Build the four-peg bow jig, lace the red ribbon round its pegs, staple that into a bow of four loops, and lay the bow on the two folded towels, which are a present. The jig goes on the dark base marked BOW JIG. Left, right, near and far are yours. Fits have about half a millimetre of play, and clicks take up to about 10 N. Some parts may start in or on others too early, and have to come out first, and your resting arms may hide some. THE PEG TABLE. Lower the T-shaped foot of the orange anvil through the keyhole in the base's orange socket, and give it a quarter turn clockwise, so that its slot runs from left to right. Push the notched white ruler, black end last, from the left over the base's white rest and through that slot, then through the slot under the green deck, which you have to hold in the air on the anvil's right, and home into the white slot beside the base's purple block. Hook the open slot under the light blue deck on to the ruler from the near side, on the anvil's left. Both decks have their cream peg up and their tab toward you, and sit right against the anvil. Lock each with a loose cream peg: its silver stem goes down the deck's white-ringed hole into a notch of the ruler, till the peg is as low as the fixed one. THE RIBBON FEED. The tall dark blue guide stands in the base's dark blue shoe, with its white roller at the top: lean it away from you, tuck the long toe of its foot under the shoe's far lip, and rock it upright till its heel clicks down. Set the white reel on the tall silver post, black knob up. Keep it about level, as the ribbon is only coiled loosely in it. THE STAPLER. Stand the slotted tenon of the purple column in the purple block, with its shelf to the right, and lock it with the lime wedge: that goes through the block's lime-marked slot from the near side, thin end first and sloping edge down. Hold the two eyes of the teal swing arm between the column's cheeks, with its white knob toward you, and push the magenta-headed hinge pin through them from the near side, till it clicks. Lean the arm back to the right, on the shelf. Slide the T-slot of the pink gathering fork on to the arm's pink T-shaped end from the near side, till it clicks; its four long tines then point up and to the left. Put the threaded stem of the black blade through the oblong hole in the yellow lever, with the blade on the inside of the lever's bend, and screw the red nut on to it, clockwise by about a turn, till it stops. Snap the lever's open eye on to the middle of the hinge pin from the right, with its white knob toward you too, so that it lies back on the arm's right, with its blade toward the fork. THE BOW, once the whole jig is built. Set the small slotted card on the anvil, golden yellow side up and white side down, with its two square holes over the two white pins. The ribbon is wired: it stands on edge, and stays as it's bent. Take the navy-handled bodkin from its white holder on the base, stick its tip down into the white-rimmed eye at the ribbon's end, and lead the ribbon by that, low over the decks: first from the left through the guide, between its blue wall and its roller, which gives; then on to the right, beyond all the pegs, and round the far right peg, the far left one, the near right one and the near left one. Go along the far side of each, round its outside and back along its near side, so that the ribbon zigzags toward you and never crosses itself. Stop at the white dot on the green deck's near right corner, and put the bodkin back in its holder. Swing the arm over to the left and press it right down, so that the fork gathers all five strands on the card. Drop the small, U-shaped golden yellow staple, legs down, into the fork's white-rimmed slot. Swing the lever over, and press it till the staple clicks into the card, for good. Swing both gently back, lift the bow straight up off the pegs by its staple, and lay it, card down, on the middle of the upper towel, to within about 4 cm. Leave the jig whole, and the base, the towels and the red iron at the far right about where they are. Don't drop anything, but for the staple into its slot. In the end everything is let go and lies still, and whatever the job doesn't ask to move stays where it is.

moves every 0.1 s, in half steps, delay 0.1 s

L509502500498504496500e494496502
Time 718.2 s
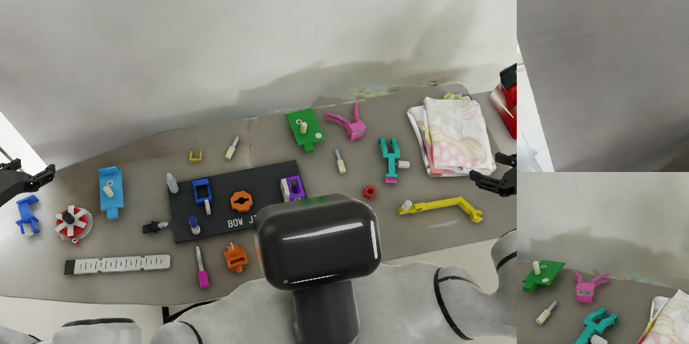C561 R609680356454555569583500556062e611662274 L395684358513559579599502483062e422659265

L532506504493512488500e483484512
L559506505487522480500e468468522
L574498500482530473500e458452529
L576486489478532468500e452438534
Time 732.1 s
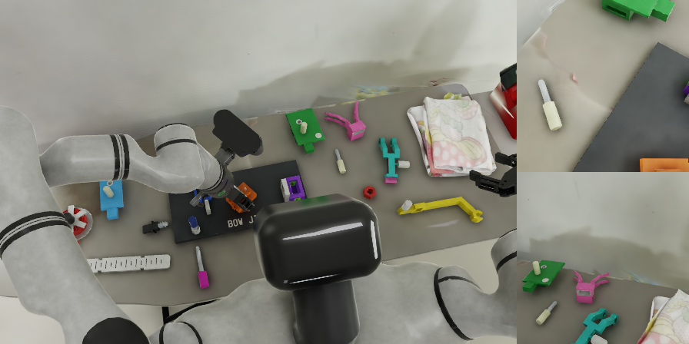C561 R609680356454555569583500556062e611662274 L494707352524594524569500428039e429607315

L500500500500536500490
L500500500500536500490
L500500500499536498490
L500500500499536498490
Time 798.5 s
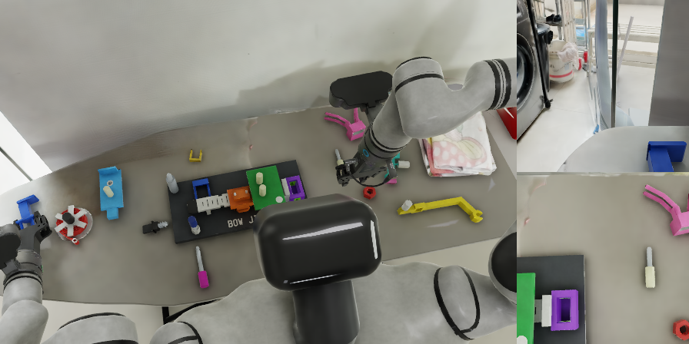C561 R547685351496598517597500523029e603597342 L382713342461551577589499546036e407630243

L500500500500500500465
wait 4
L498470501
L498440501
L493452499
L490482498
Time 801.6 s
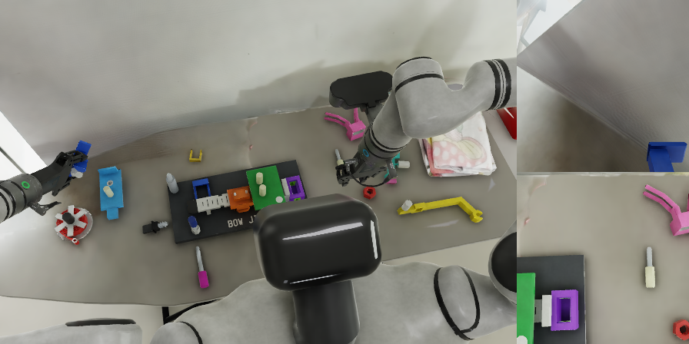C561 R547685351496598517597500523029e603597342 L414690363522569569547430554036e401607259

L536454489475494472490e502470519
L534452483474494474490e503472518
L531452480475494478490e504472514
L528456475476492480490e505474511
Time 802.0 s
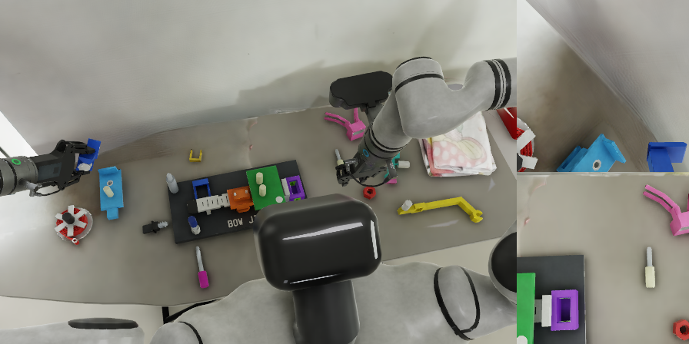C561 R547685351496598517597500523029e603597342 L421682360532574559531433567035e401602262

L526458474477492482490e504476509
L520460476480492485490e504478509
L517464479482492488490e505480507
L515468480483494490490e505484507
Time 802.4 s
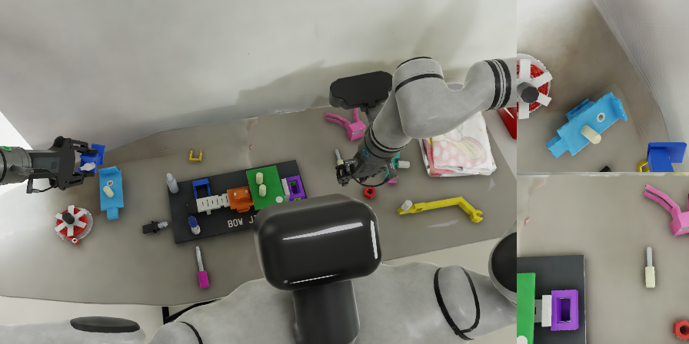C561 R547685351496598517597500523029e603597342 L426673354540579547516444581035e402597264

L513474484488496492490e502488506
L508480488491496495490e503492501
L504488494495498498490e501494502
L502494499e501498502
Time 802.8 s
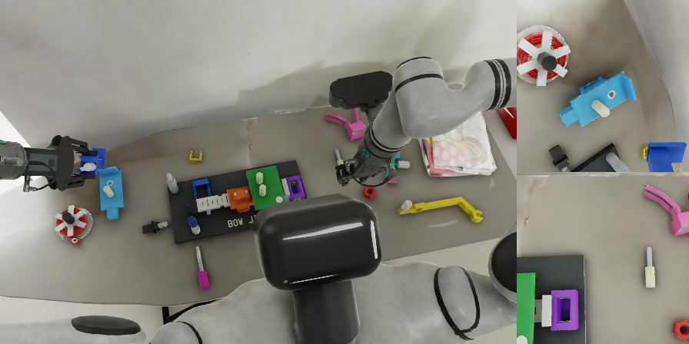C561 R547685351496598517597500523029e603597342 L429669350543581541510450586035e403595265

hold
hold
hold
hold
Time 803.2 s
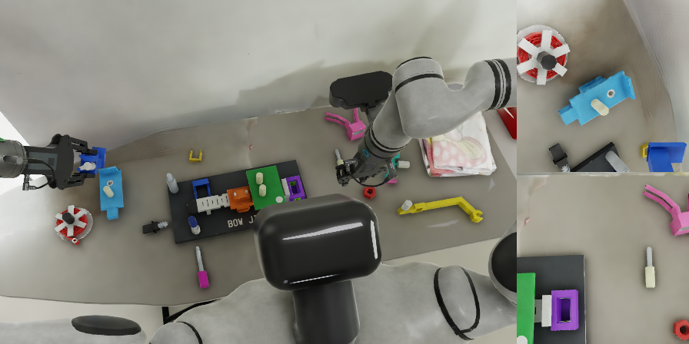C561 R547685351496598517597500523029e603597342 L429669350542581541510451586035e403595265

L502508504497496497490e498508505
L505526511490490491490e495528524
L517554519478484484490e495550550
L535580520467480479490e500568574
L555594517460482478490e510576589
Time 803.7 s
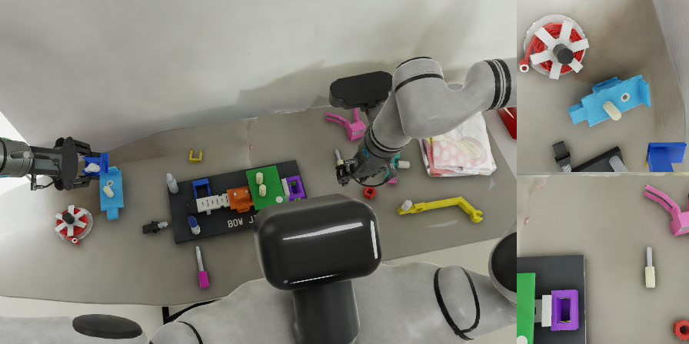C561 R547685351496598517597500523029e603597342 L429676352544582536497461592035e403601272

L567600508455484482490e524574596
L572594499454486489490e534566592
L566574496463492494490e535550576
L546548495477496497490e527530547
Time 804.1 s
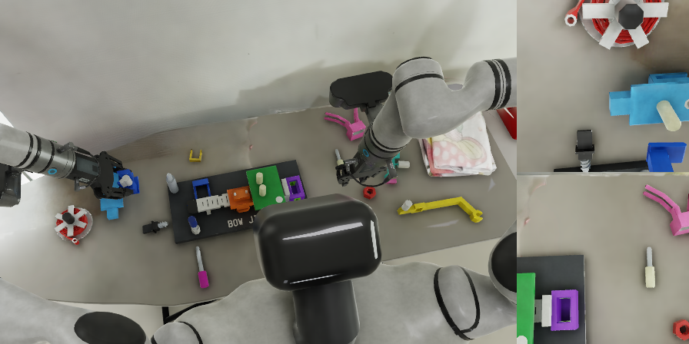C561 R547685351496598517597500523029e603597342 L440695353549586516481493598035e407614288

L522520499491500500490e513512520
L506504499
hold
hold
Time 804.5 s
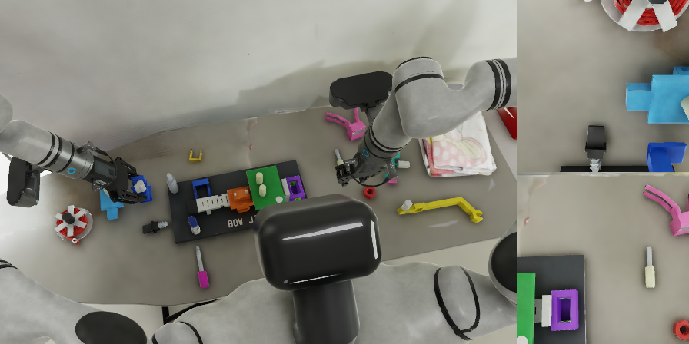C561 R547685351496598517597500523029e603597342 L444700353549587510480500598035e410617293

hold
hold
L499508503
L499514503
L502518499
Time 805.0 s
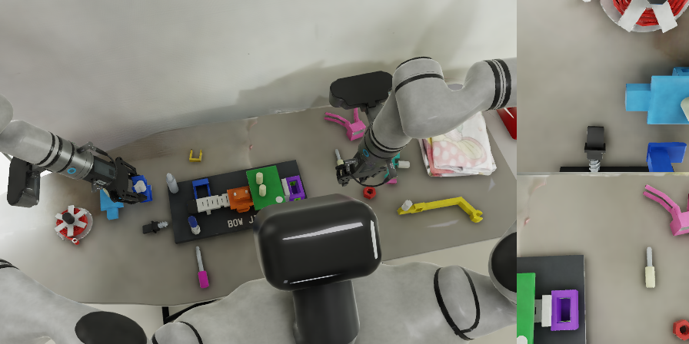C561 R547685351496598517597500523029e603597342 L444700353549587510480500598035e410618294

L504516498
L501516497
L500516500
L499514498
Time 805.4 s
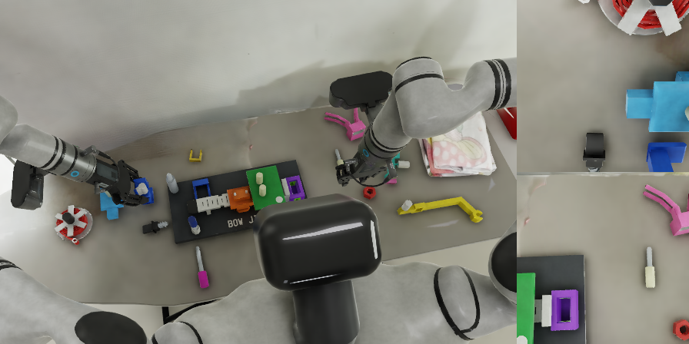C561 R547685351496598517597500523029e603597342 L444703353549587510480500598035e410619294

L501508497
L502504499
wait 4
L500500500500500500514
L500500500500500500510
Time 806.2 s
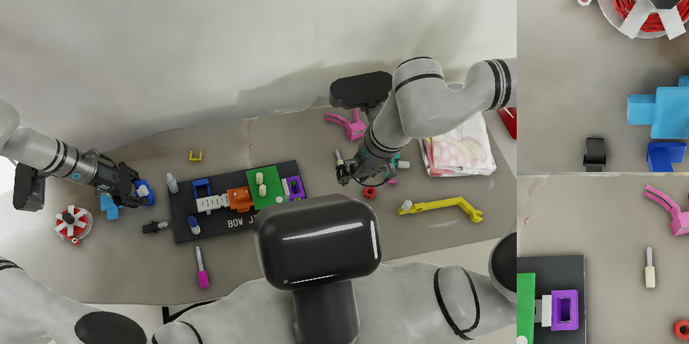C561 R547685351496598517597500523029e603597342 L444704353549587510480500598035e410620294

L500500500500500500508
hold
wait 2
L490482498
L479464496
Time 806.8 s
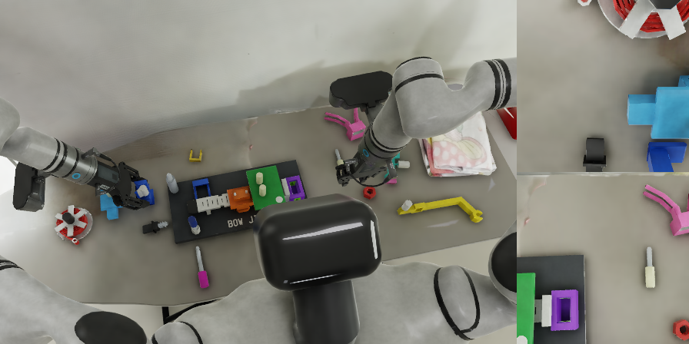C561 R547685351496598517597500523029e603597342 L444704353549587510480500598044e410619294

L474448496502500504500
L478444494502500506500
L490448491509502516500
L500456489515504529500
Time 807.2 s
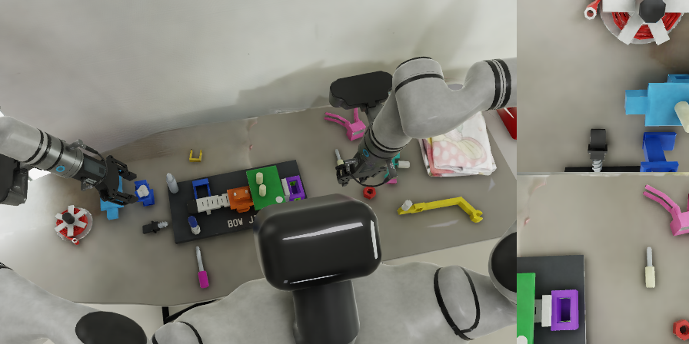C561 R547685351496598517597500523029e603597342 L440696352548587510481499598044e409615292

L502464488515504535500
L497470488515504535500
L500474489517506534500
L500476491517504534500
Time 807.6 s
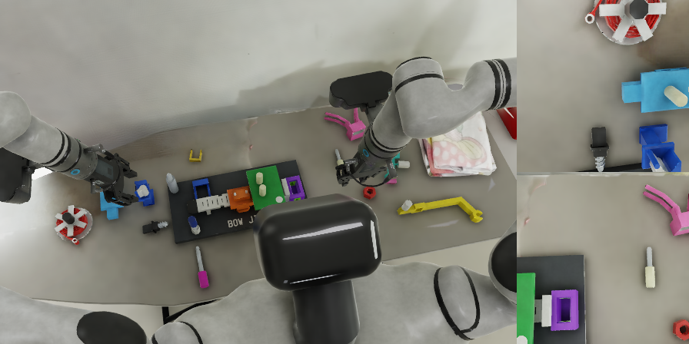C561 R547685351496598517597500523029e603597342 L442689348526595519486485598044e406601284

L503480492517504534500
L506482493517506534500
L506490493513508529500
L505496496511508526500
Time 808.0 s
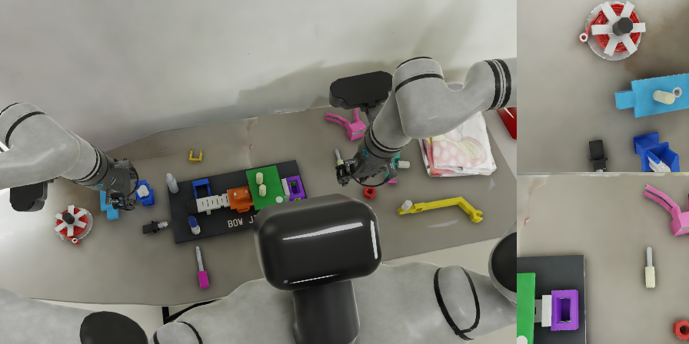C561 R547685351496598517597500523029e603597342 L444686346504596528493472596044e408592283

L507502495510506524500
L507500497505542526500
L503498501498578529500
L496498502494584531500
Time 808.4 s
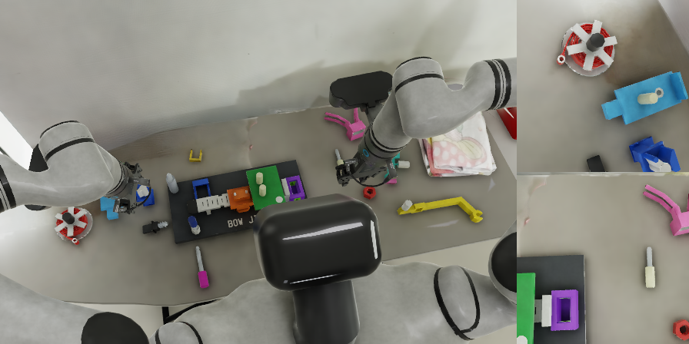C561 R547685351496598517597500523029e603597342 L445686345494594534521468593044e410591287

L498500501494582531500
L500500500494584531500
L500500500493586529500
L502498499495584528500
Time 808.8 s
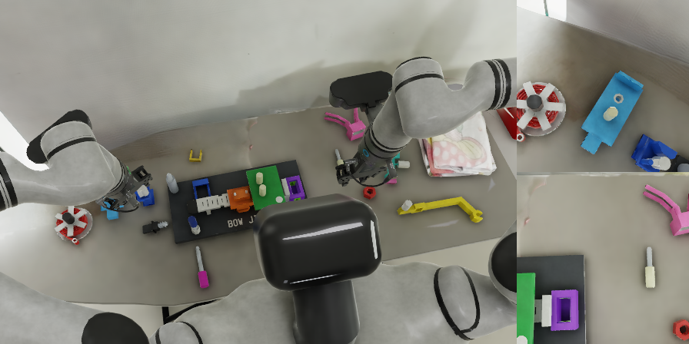C561 R547685351496598517597500523029e603597342 L445686345493594533579484560044e410590288

L500498500496582530500
L500500500496548517500
L499498503500510504500
hold
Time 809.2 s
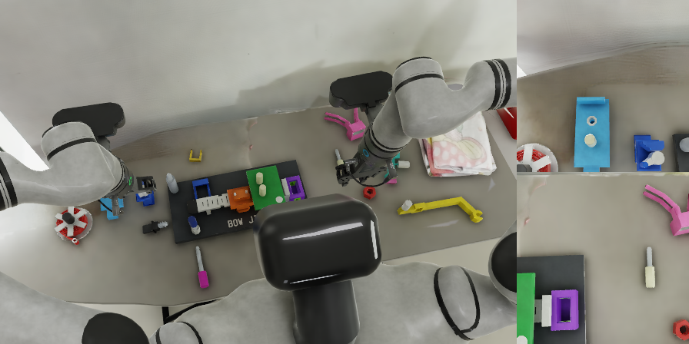C561 R547685351496598517597500523029e603597342 L445686345494594534598500520044e411589288

hold
hold
hold
L499530507
L498554516
